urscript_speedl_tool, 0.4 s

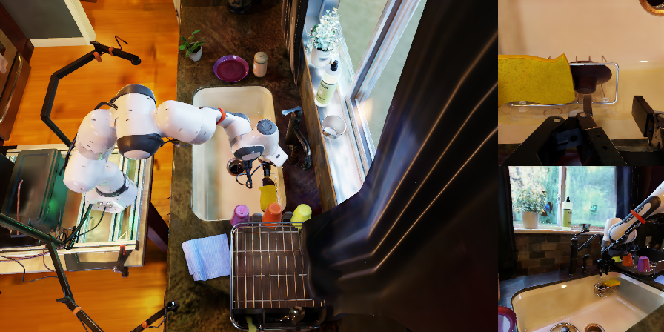R 98 1257 627, 6 100 3, -3 -2 100, 45. Camera 1284, 1 89 46, 100 -2 0

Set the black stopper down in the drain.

speedl(in_tool([-0.001, 0.000, 0.018, 0.02, 0.02, -0.06]), a=5)
rq_move(130)
